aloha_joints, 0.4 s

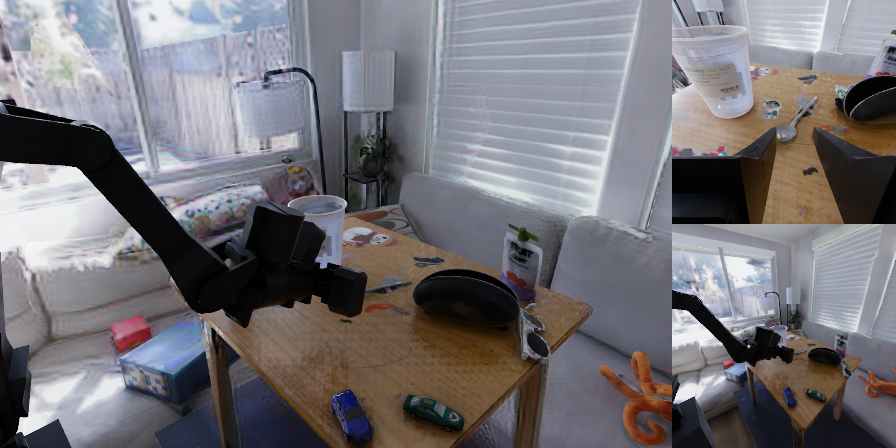R joints -12 102 39 40 -24 -10, 450 -28 80, 90 21 -37, 23 -97 0, 34. Camera 52 -456 404, 64 67 -37, 71 -70 -3
[-0.216, 1.784, 0.675, 0.692, -0.413, -0.180, 0.39]

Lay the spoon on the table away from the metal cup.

[-0.222, 1.622, 0.727, 0.474, -0.422, -0.184, 0.39]
